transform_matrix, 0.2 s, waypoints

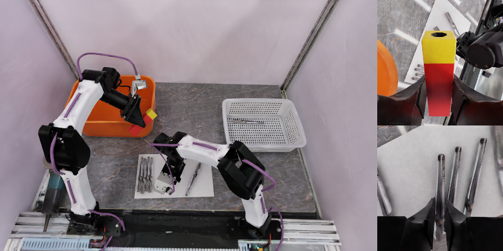R 204 17 37, -26 18 -95, 33 94 9, 13. L 346 139 217, -8 -80 -60, -73 -36 58, 32. Camera -119 -44 913, 55 0 -84, 2 -100 1
right matrix: -0.908 0.331 -0.258 0.204 0.291 0.939 0.183 0.017 0.303 0.091 -0.949 0.037; gripper: 0.013
left matrix: 0.683 -0.727 -0.075 0.346 -0.477 -0.365 -0.800 0.139 0.554 0.582 -0.596 0.217; gripper: 0.032

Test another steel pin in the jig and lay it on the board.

right matrix: -0.888 0.351 -0.297 0.198 0.321 0.936 0.146 0.006 0.329 0.034 -0.944 0.037; gripper: 0.000
left matrix: 0.682 -0.727 -0.073 0.346 -0.479 -0.369 -0.797 0.139 0.552 0.579 -0.600 0.216; gripper: 0.000
